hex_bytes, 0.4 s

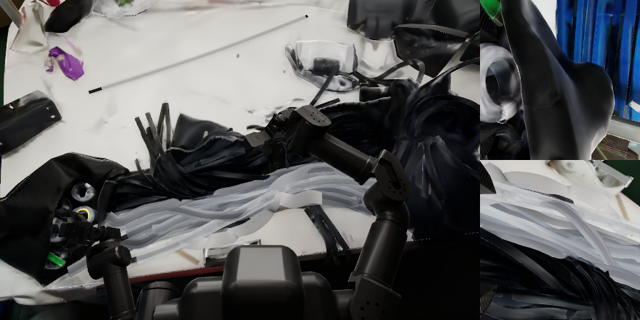R 64 990 436, -35 91 -24, -57 0 82, 94. L -666 1137 230, -94 31 13, 10 -11 99, 94. Camera 1207, 1 91 42, 100 -1 0

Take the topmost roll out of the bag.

8008008008008008000087FF7FF85C800800800000
